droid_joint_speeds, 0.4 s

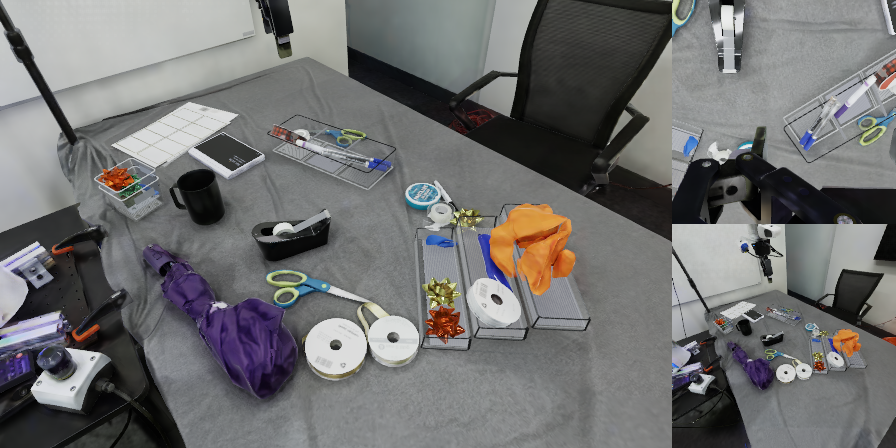R joints -5 4 -5 -107 8 117 0, 600 -81 375, 11 11 -99, 26 96 13, 88. Camera 285 -726 614, 39 63 -68, 82 -57 -6

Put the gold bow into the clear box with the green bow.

[-0.28, 0.72, -0.11, 0.53, 0.07, 0.19, 0.00, 0.00]
